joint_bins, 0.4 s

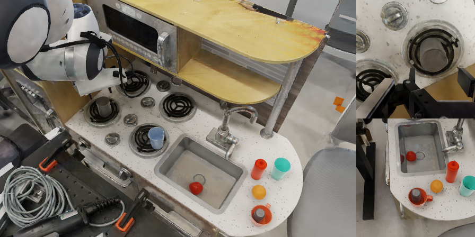R joints 3 46 16 -114 -26 162 -23, 552 240 114, 4 8 -100, -88 47 0, 62. Camera 189 -356 896, 46 35 -82, 61 -79 0

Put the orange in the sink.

129 128 127 128 130 128 126 178
